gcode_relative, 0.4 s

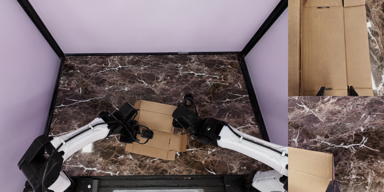R 298 -100 137, 59 17 -79, -8 -96 -26, 2. L 212 91 71, -13 -48 -87, -97 22 2, 26. Camera 40 58 908, 42 0 -91, -1 -100 -1

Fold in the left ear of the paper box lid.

T1 G91 G1 X1.1 Y4.9 Z0.8 A-10.3 B2.2 C-7.5 S0.4
T2 G91 G1 X0.0 Y0.0 Z0.0 A0.0 B0.0 C0.0 S25.9
